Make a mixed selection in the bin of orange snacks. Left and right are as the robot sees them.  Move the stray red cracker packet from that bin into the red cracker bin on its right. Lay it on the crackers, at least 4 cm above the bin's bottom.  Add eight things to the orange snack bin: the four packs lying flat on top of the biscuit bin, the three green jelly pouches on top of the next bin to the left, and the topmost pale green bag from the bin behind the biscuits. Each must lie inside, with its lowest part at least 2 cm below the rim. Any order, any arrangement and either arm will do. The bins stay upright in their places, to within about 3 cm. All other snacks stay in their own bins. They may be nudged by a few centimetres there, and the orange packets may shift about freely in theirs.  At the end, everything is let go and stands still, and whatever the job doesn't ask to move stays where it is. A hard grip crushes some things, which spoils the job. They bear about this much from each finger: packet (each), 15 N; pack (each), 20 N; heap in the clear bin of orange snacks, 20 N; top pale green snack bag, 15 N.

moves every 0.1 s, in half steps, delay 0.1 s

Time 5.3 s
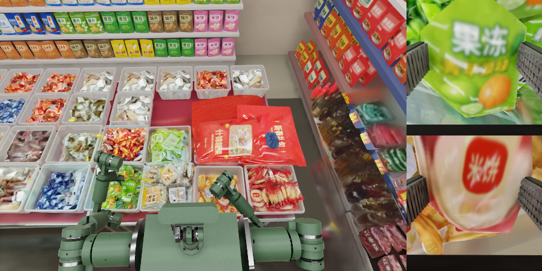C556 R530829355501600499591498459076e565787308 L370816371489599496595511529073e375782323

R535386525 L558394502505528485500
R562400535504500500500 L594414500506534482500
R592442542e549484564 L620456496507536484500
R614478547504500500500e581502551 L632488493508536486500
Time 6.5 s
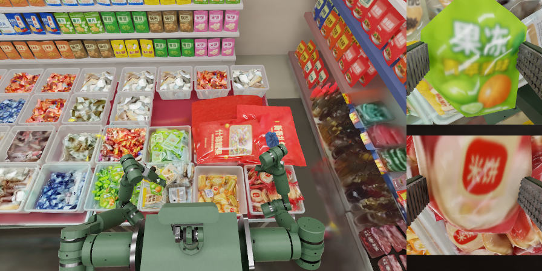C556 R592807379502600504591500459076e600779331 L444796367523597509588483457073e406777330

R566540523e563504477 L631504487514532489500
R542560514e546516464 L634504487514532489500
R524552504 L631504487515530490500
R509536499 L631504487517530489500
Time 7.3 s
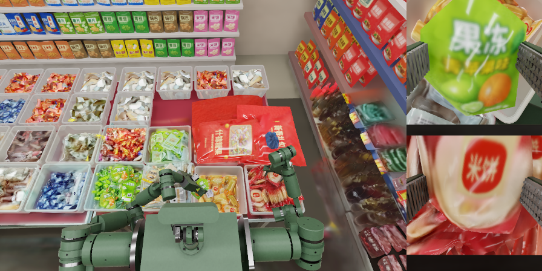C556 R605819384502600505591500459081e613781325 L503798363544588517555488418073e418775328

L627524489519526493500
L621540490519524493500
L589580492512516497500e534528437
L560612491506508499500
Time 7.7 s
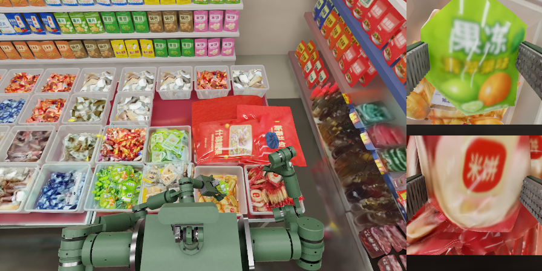C556 R605819384503600505591499459082e613781325 L529805361552583520538498408073e425775323

L537622491
L520620495
L510594496
L505568497e514516454
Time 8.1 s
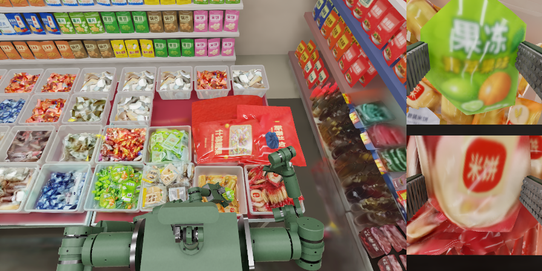C556 R605819384503600505591500459082e613781325 L537828360554582520536499407073e426782312

L506548499e522512449
L507538493
L503520498500502500514
L499506498500502500512
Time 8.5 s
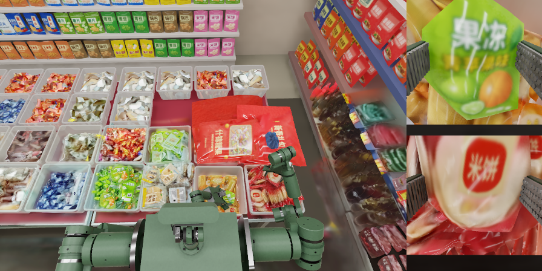C556 R605819384503600505591500459082e613781325 L538838360554582520536500407074e428784305

L500500500500500500510e513500480
L500500500500500500505e515500479
hold
hold
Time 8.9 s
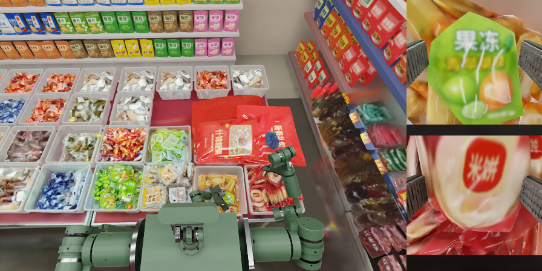C556 R605819384503600505591500459082e613781325 L538838360554582520535500406082e430784303

hold
hold
hold
hold
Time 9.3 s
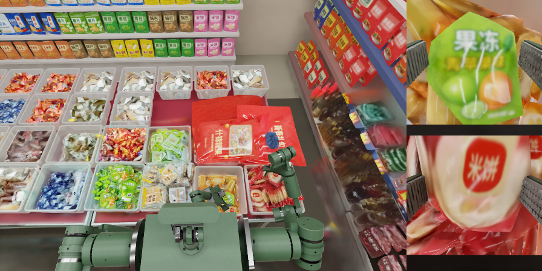C556 R605819384503600505591500459082e613781325 L538838360554582520535500406082e429784303

hold
hold
R500484500 L491486494
R500470500 L484472489
R496452493 L480448491
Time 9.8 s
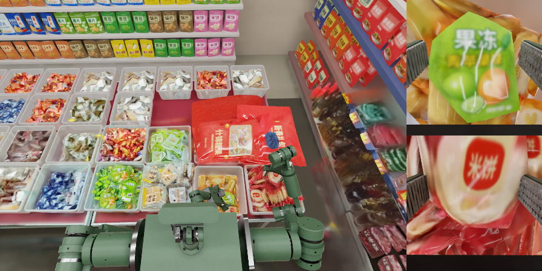C556 R605817384503600505591499459082e612780326 L537836359554582520535500406082e430785302

R493440485 L480428494e515494493
R492434479 L481400500e525484503
R489432471 L480380503
R491448478 L459382514498500501500
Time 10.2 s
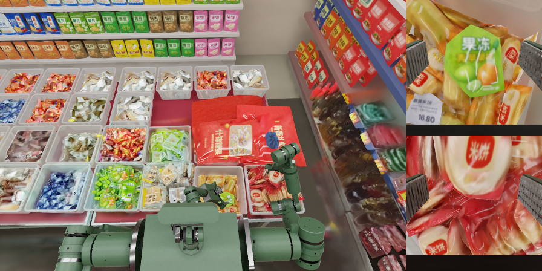C556 R604804379503600505591499459082e610777331 L532819358553582520535499406082e431783303

R493464485 L436394521
R496482493e510490508 L408434534497498502500e472492550
R498494501e520492502 L387472542496496505500e447506552
L376492547497494507500
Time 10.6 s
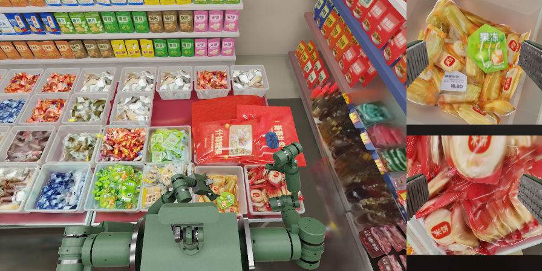C556 R603798376503600505591500459082e609774335 L515801363551584518536498407082e431780311

L376498547495494508500
L379502547492492510500
L379500547491490512500e446490553
Re522494498 L378500550491486515500e444482561
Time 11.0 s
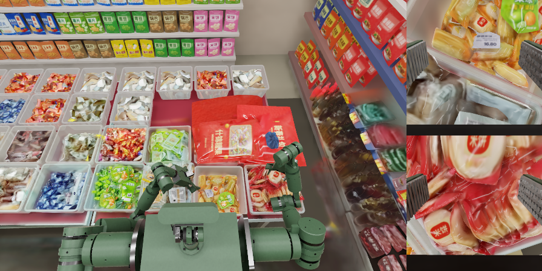C556 R603798377503600505591499459082e610774335 L489801372544588516541495409082e422780319

Re527494497 L375500557488484519500
L378500555488484522500
L378498555488484522500
L377498553488482522500
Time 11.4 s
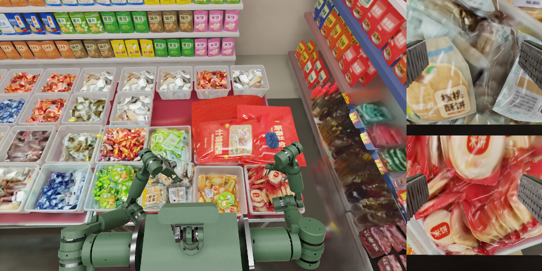C556 R603798377503600505591499459082e613773334 L462802383529595511552494415082e413774330

L377500553490482522500
Re530492495 L390500550492484521500
Re533490496 L400498544493484519500
R503500498 L429498530494490513500
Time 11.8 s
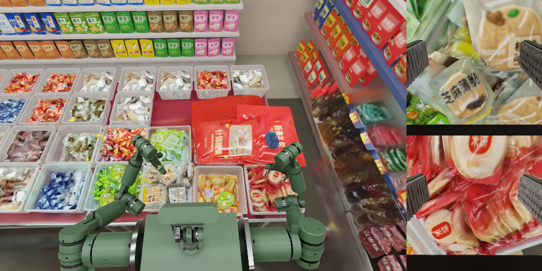C556 R603798377503600505591500459082e615772334 L437802394512599506563497422082e405767339

L456500520496494509500
L480500510
Re520494497 L495498503
Re517494497
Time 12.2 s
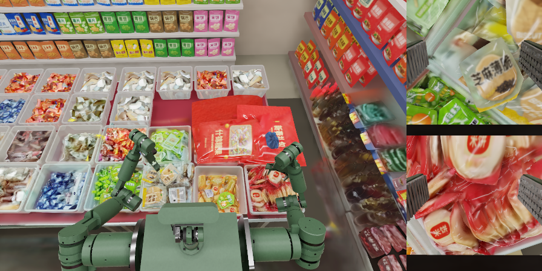C556 R603798377503600505591500459082e617772334 L429802397506600505566499425082e401764343

hold
hold
hold
L497502492500490500495
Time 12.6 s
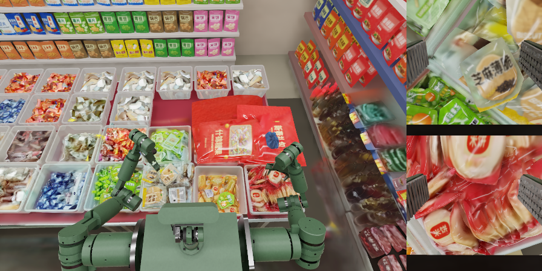C556 R603798376503600505591499459082e618771334 L429802398506600505566499425082e401764343

L494504483498482501495
L492506472495472503495
L489506464493462504495
L490508461495460503495
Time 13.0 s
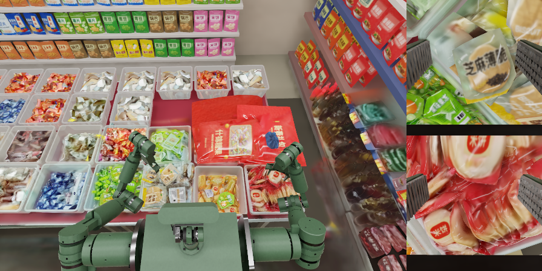C556 R603798376503600505591500459082e618771334 L427802393504600503578499438077e404766340

L490508461495460503495
L492522472495470503500
L496536482497480502500
L498540489498490501500
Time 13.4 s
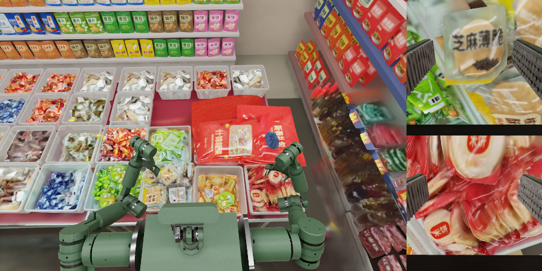C556 R603798376503600505591500459082e618771334 L425806386501600500592499460072e407770336

L501540497
L499532498
L499526498
L500514500500500500495
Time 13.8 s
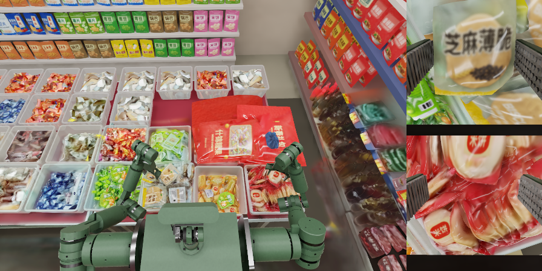C556 R603798376503600505591500459082e619771334 L425813386501600500593499462072e406774333

L499504498500500500495
L500500500500500500495
L500500500500500500495
L500500500500500500495
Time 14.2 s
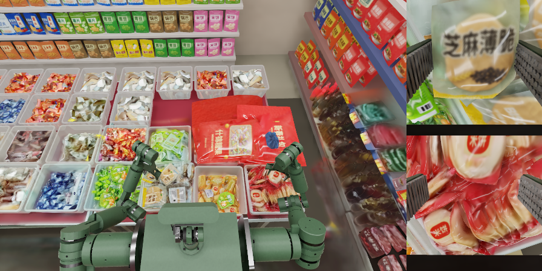C556 R603798376503600505591500459082e619771334 L425814385500600500593500463068e406775332

L500500500500500500495
L500500500500502500495
L500500500500500500495
L500500500500500500495
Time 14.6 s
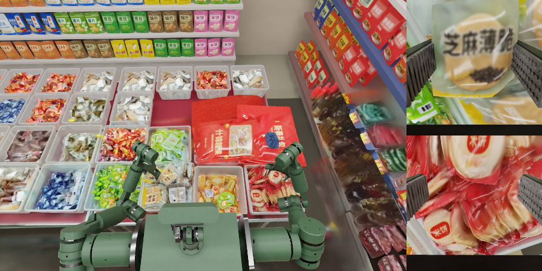C556 R603798376503600505591500459082e619771334 L425814385500600500593500462062e406775332

L500500500500500500495
L500500500500500500495
L500500500500500500495
L500488500500500500507
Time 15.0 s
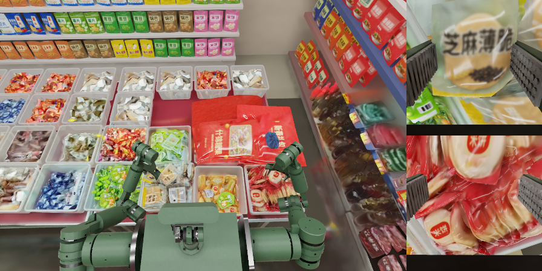C556 R603798376503600505591500459082e619771334 L425814385500600500593500462060e406775332

L502474499
L506450501503508498500
L510432501504514495500
L541438491505518492500
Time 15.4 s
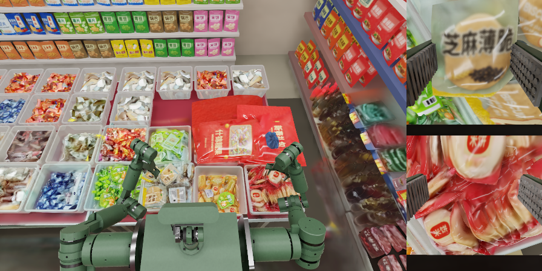C556 R603798376503600505591500459082e619771334 L425807385501600501591499458060e408772334

L570450480505524492500
L598474465506528491500
L616494456508528490500
L622502450508528490500
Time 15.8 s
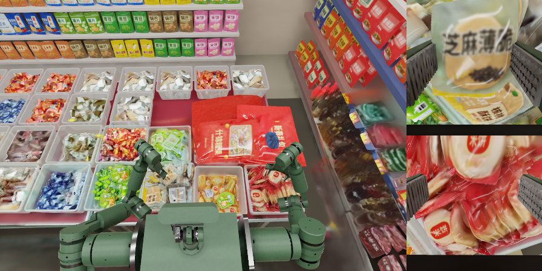C556 R603798376503600505591500459082e619771334 L442798380508600504582496442060e416769334

L624500449508530490500e528508480
L624500449508530490500e519504488
L620502451509530492500
L622502450509528492500
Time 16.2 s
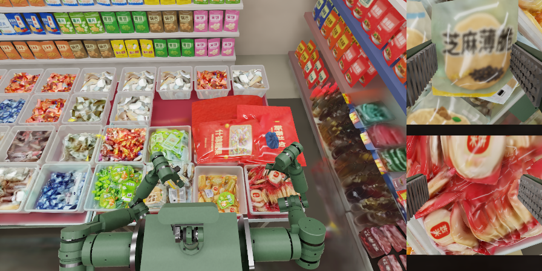C556 R603798376503600505591500459082e619771334 L469798369517598508566495425060e423771329

L622500450509528492500
L620514451510528494500e517494494
L617528453510526494500e511498495
L587568469510518496500
